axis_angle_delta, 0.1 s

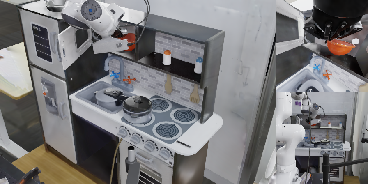R 760 -31 269, 73 35 -59, 53 -83 17, 9. Camera -218 -887 778, 68 52 -52, 60 -80 0

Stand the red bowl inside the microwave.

position: 1.1 0.1 -0.3; rotation: 0.57 0.04 0.82 0.9; gripper: 0.0
